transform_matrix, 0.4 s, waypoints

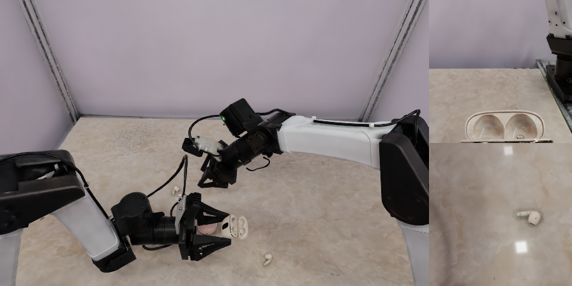R 332 34 127, 7 68 -73, 100 -9 1, 47. L 171 -17 141, 3 -100 4, -100 -3 1, 53. Camera -146 -6 657, 75 2 -66, 3 -100 0
right matrix: 0.063 0.996 0.067 0.332 0.731 -0.091 0.676 0.034 0.680 0.007 -0.733 0.127; gripper: 0.047
left matrix: 0.012 -0.999 0.030 0.171 0.045 -0.030 -0.999 -0.017 0.999 0.014 0.045 0.141; gripper: 0.053

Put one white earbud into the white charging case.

right matrix: 0.096 0.992 0.077 0.367 0.714 -0.122 0.690 0.076 0.694 -0.011 -0.720 0.062
left gripper: 0.043
